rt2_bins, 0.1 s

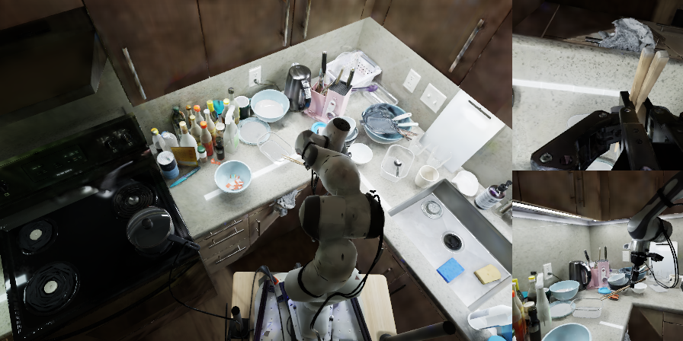R 549 -15 199, 8 20 -98, -65 75 11, 11. Camera -256 219 1456, 53 0 -85, 1 -100 0

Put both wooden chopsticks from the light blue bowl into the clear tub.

0 127 116 128 127 128 117 253
